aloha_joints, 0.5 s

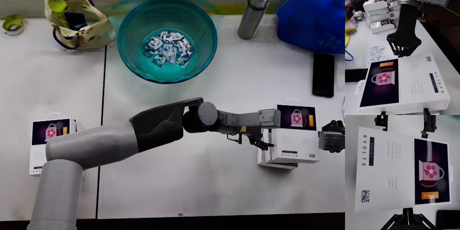R joints 53 100 -68 -94 26 -14 57, 367 -440 163, 35 38 -86, 93 -10 34, 0. L joints -73 1 96 -73 -56 18 -22, 380 -300 157, -1 -83 -55, -98 11 -14, 70. Camera 147 -9 1021, 32 -1 -95, -2 -100 0
[-1.280, 0.019, 1.671, -1.269, -0.980, 0.307, -0.386, 1.00, 0.918, 1.753, -1.194, -1.644, 0.453, -0.248, 0.988, 0.00]

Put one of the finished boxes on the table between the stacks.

[-1.320, 0.126, 1.634, -1.409, -1.015, 0.363, -0.359, 1.00, 0.954, 1.713, -1.128, -1.729, 0.458, -0.151, 1.048, 0.00]
